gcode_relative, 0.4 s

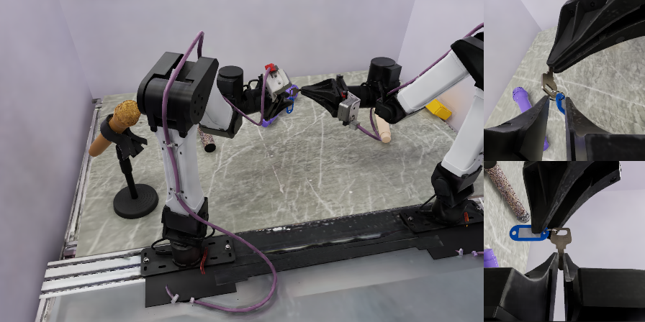R 316 -44 196, 17 98 -2, 5 2 100, 6. L 319 4 180, 27 -96 0, -85 -24 -47, 19. Camera -489 273 687, 75 -13 -65, -18 -98 -1

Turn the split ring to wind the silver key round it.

T1 G91 G1 X0.5 Y0.1 Z0.6 A0.0 B0.0 C0.0 S0.0
T2 G91 G1 X1.3 Y0.8 Z1.0 A-3.7 B12.4 C0.2 S11.9
